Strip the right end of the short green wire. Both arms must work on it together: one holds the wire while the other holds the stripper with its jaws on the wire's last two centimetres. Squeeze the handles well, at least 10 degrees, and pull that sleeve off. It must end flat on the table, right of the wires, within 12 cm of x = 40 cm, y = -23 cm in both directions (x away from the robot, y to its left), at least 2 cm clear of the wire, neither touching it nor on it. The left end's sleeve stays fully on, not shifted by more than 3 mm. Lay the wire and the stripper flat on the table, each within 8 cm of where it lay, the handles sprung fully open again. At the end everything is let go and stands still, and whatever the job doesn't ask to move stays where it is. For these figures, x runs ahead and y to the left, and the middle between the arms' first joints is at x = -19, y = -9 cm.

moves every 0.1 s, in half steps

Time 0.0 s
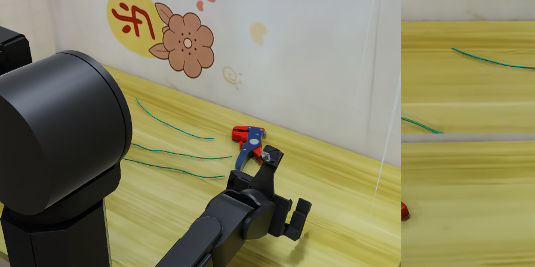C535 R538672444555539574580500440099e476667341 L444669511554537576582500442099e365666419

R499500508498496501493 L516500498499510508460
R494502519496492501493 L530502498496520515460
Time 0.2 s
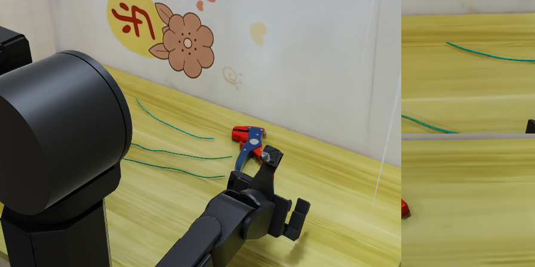C535 R538672444554540574581500441094e476667341 L445670509556541572579501438074e365666421

R491500533494488502500 L553492506497536524460
R491500546492484503500 L566488514498544528460
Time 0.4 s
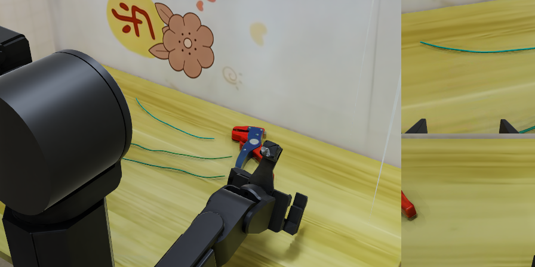C535 R537672447551542575583500444092e478667343 L451670509562548562568507427040e364665429

R489504554488480504500 L570490516498546531465
R488506560486478505500 L570500509493546532482
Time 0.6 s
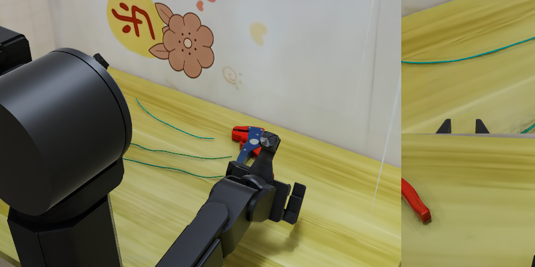C535 R536672452545547576586499450092e482667347 L459669508566556550553512416014e365662441

R489506564486476505500 L570502509494546533500
R488506562485476503500 L568502513494546533500
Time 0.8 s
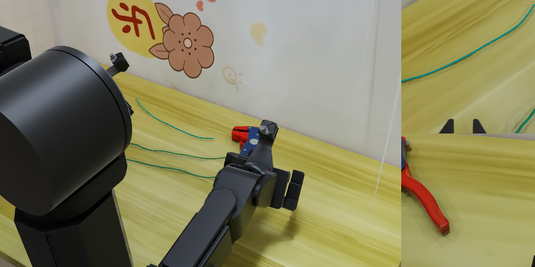C535 R534672459538551577590498457092e487666351 L466669507567566535534515407012e369659452

R489508561485476503500 L568500516494544533500
R487510561485476506500 L566504517494544533500
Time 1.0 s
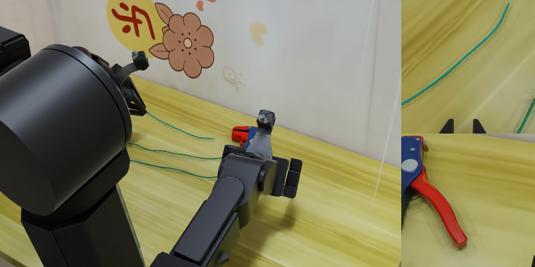C535 R533672464530556577594498465092e492665356 L473669507564574522515516403013e375654463

R489512561483478504500 L568506513493544535500
R489510561485478503500 L564508518494542536500
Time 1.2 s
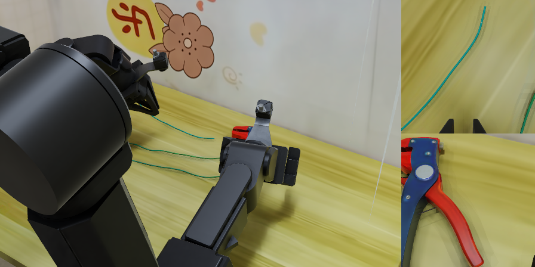C535 R531672471523560577596498472092e496663362 L479669507556582511496516401013e383647473

R489512557483476504500 L570506512491544533500
R491512553483478504500 L577508505490544534500
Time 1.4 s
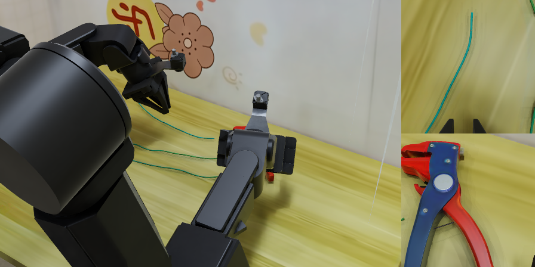C535 R530673476516564575598499481092e500661367 L485669508547588500477512404013e392639481

R497512544487484502500 L579514501488542535500
R495512538488486504500 L576520503488540535500
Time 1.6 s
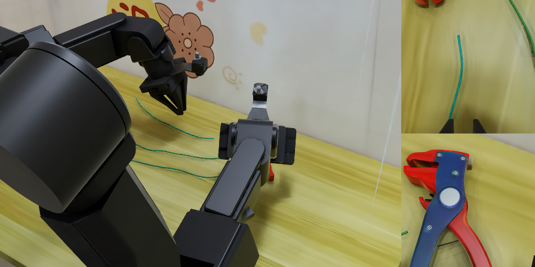C535 R529673480511567573599499486092e504659372 L493670507536593490459507409013e405629486

R491516529489486505500 L548538505491522526500
R492510527492488503500 L519556506494506516500
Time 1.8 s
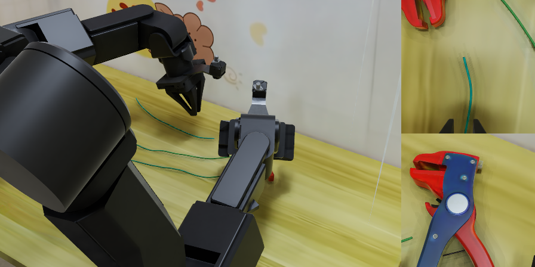C535 R529673483507569572599500490092e506658375 L499673508530594487452503412013e415621489

R494508516496494501500 L496550498494500509500
R496508508 L490524500497498507500
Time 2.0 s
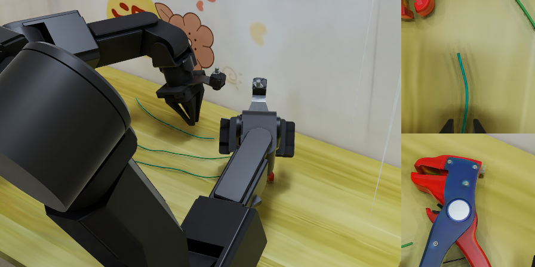C535 R529673484507570571600500491092e506657376 L497677508527595486452500412013e417620488

R494510502 L502502499
R496510501
R494508502
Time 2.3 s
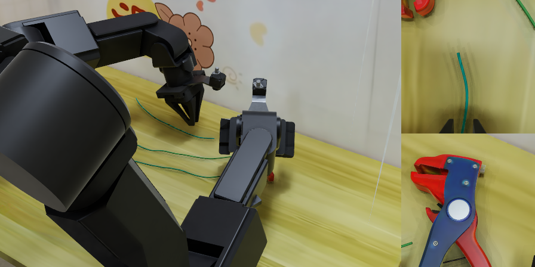C535 R529673484506570571600500491092e506657376 L497677508527595486452500412013e417620488

R494508502
R497506502
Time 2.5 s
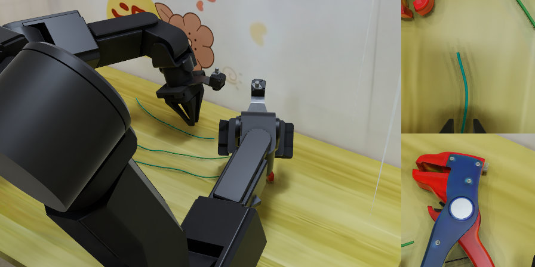C535 R528674484506571571600500492092e506657376 L497678508526595486452500412013e417620488

hold
hold
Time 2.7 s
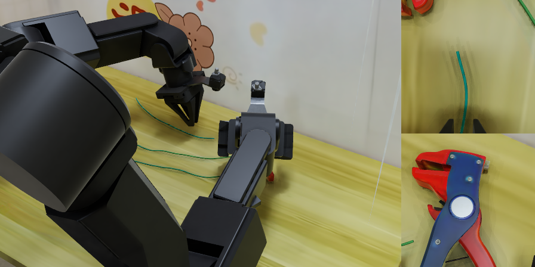C535 R528675484506571570600500492092e506657376 L497678508526595486452500412013e417620488

L503498498
L503496498
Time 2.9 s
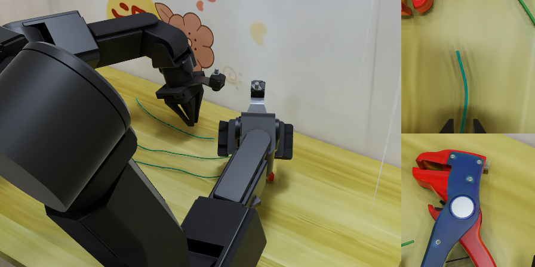C535 R528675484506571570600500492092e507657376 L497678508526595486452500412013e417620488

L503498498
L504498499
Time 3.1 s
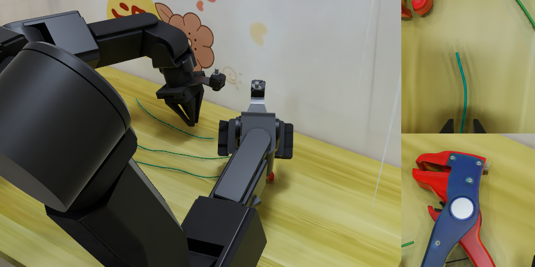C535 R528675485506571571600500492092e507657376 L497678508527595485452500412013e417620488

hold
hold
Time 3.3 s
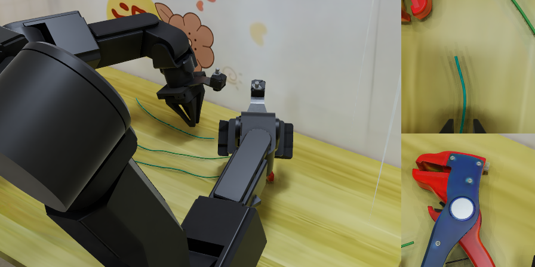C535 R528675485506571571600500492092e507657376 L497678508527595485452500412013e417620488

L498498504
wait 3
R498520494500496500500 L500508497500502500509
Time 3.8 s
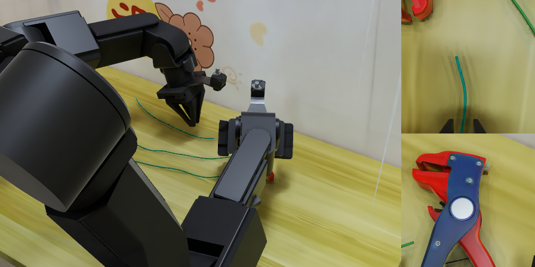C535 R528675485505570571600500493092e507657376 L498678508527595485452500412014e417620488

R498542490498494501500 L500518493500502500509
R501552484 L499526491500502503505
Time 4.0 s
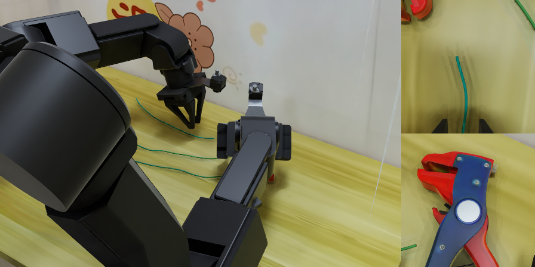C535 R528677485504569572600500495092e507657376 L498679508527595486451501413021e417620488

R506548484 L499532488
R501538487 L498532490
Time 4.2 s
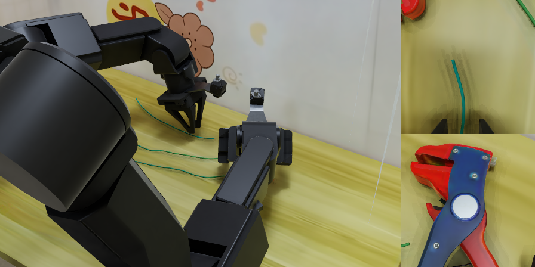C535 R528679485504569572600500495092e507657376 L498681507527595485451500413021e418620488

R500536486 L497528492
R500526486 L497524492
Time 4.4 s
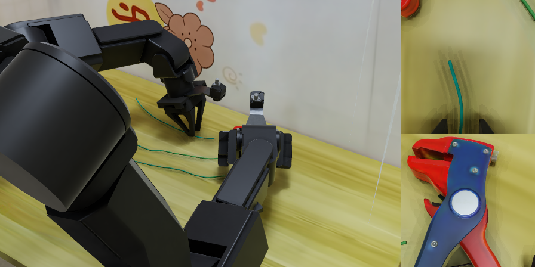C535 R528681485504570572600500495092e507657376 L497683507527595485451500413021e419620488

R500520486 L498518494
R501516487 L500514493
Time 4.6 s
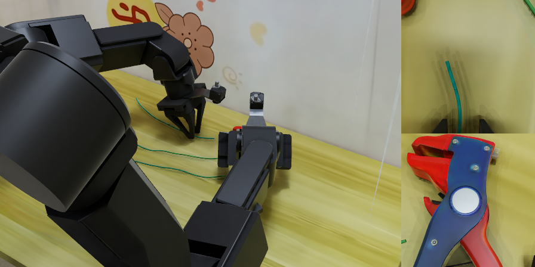C535 R528681485503570572600500495092e507657376 L497685507526595485451500413021e419620488

R501516487 L499514496
R501516487 L501510494
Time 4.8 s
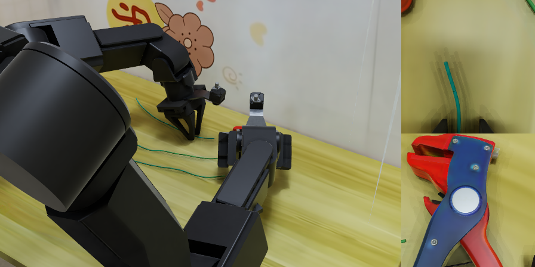C535 R528682485503570571600500495092e507657375 L497685507527595485451500413021e419619488

R501516487 L499506496
R502512489 L501506494
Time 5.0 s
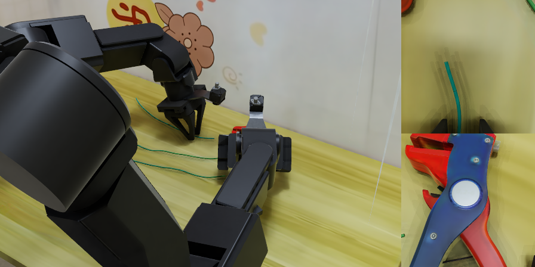C535 R528683484503571571600500495092e507657375 L497685507526595485451500413021e419619488

R501508494 L501506494
R500502497 L501506494
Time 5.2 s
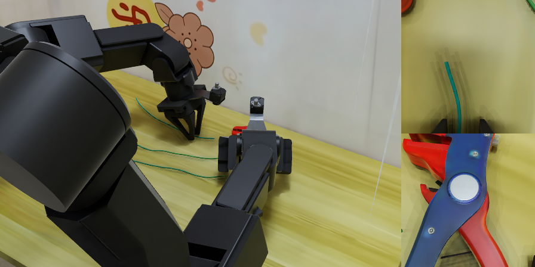C535 R528683484504571570600500495092e507657375 L497685507526595485451500413021e419619488

L499506496
L501506494
L501506494
L501504494
L499506496
L501504494
L499504496
L501504494
R501498502502500499480 L501504494499502498478
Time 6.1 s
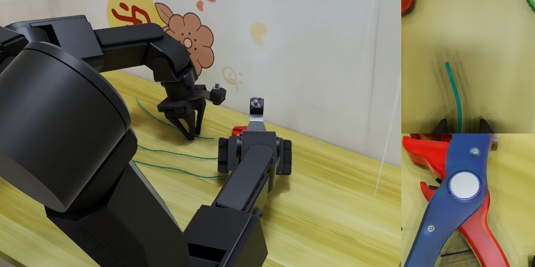C535 R528684484504571570600500495087e507657374 L498685507526595485450500413015e419619488

R501498502502500499480 L501504494499502498478
R500500500500500500490 L497506500500500500492
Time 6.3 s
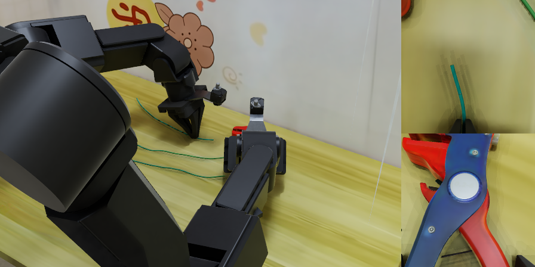C535 R528684484504571571600500495071e507657374 L498685506527595484450500413003e420619488

L496504501
L496504501
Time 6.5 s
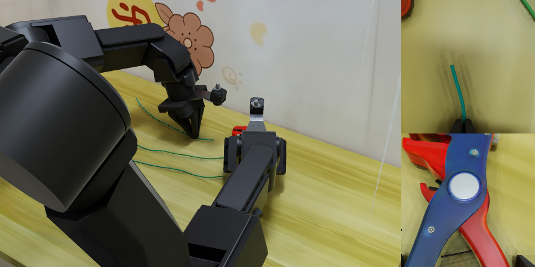C535 R528684484504571571600500495071e507657374 L498685506527595484450500413003e420619488

L497504500
L499496508500496500498
L502488516500490500498
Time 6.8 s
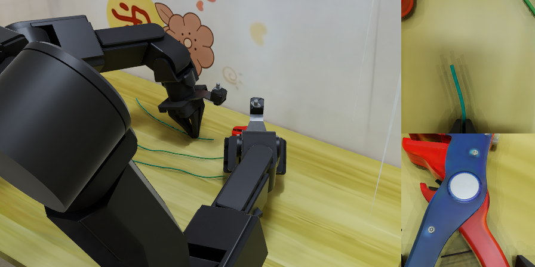C535 R528684484504571571600500495071e507657374 L498685507526595486452500413003e420619488

L511486519498488501498
L519488521497490500498
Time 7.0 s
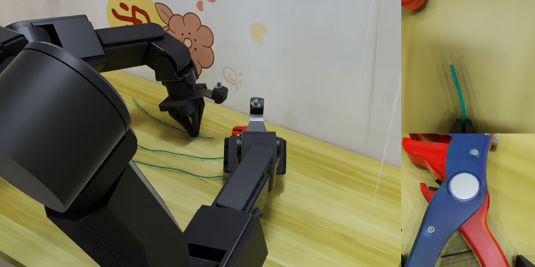C535 R528684484504571571600500495071e507657374 L499685508526595486455499411003e421618487

L525488514499494498498
L523488505
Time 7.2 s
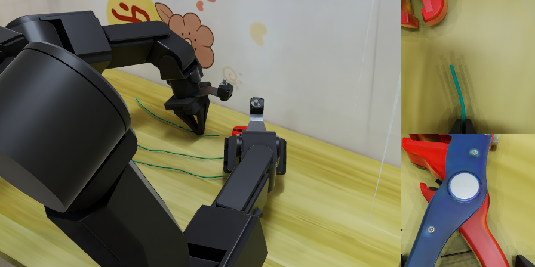C535 R528684484504571571600500495071e507657374 L501685509527595485457499410003e424616487

L512492506
L506488508
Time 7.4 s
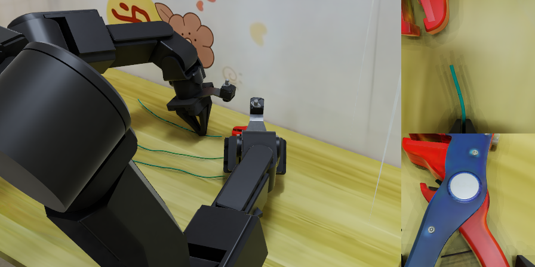C535 R528684484504571571600500495071e507657374 L502685508527595485457498410003e426615487

L501488509
L501488509
L503488508
L503488508
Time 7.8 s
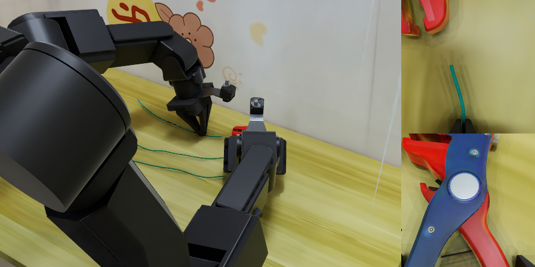C535 R528684484504571571600500495071e507657374 L502685509527595485457498410003e426614487

L503488508
L502490506
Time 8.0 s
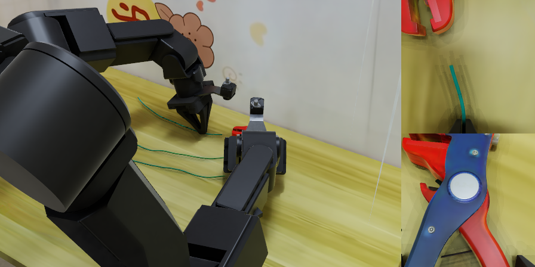C535 R528684484504571571600500495071e507657374 L502684509527595486457499410003e426614487

L501496504
hold
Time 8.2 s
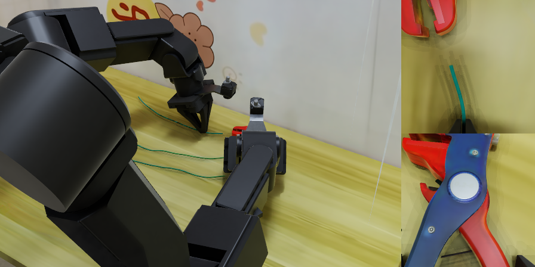C535 R528684484504571571600500495071e507657374 L503684509528595486457499410003e426614487

hold
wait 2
L508500504
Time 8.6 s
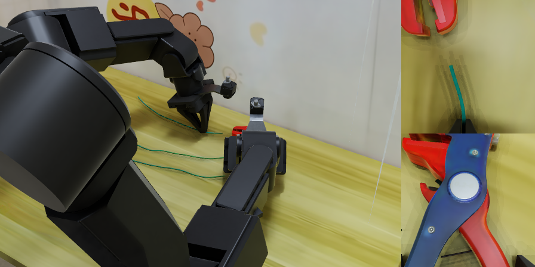C535 R528684484504571571600500495071e507657374 L503684510528595486457499410003e427613487

L516500506
L519496499
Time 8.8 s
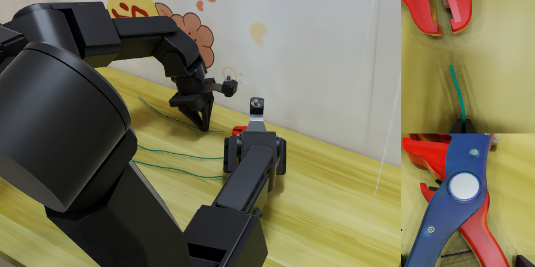C535 R528684484504571571600500495071e507657374 L504684511528595487457500410003e430609487

L517498490
L509508491
